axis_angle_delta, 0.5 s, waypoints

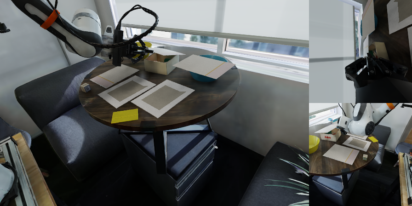R 722 -9 117, 85 -43 -31, -33 3 -94, 2. Camera 232 -584 382, 51 62 -60, 71 -69 -11

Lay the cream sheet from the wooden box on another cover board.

position: -10.5 2.6 3.3; rotation: 0.03 0.07 -1.00 33.5; gripper: 0.0
